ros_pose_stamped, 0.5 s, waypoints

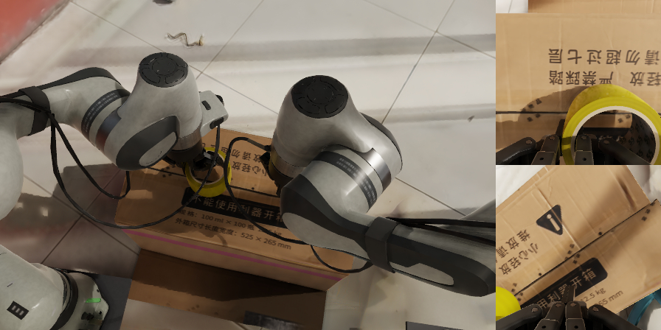R 261 -11 376, 1 4 -100, -65 -76 -4, 0. L 300 192 326, 0 1 -100, -7 -100 -1, 15. Camera -38 15 1151, 40 6 -91, 15 -99 0
right_pose: {position: {x: 0.2611, y: -0.0109, z: 0.3757}, orientation: {x: -0.939, y: 0.344, z: 0.001, w: 0.021}}
right_gripper: {position: 0.0000}
left_pose: {position: {x: 0.2998, y: 0.1919, z: 0.3262}, orientation: {x: -0.999, y: 0.034, z: 0.001, w: 0.003}}
left_gripper: {position: 0.0151}

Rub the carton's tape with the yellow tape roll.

right_pose: {position: {x: 0.2587, y: -0.0295, z: 0.3800}, orientation: {x: -0.930, y: 0.367, z: 0.000, w: 0.004}}
right_gripper: {position: 0.0001}
left_pose: {position: {x: 0.3011, y: 0.1855, z: 0.3160}, orientation: {x: -1.000, y: 0.031, z: 0.005, w: -0.002}}
left_gripper: {position: 0.0004}
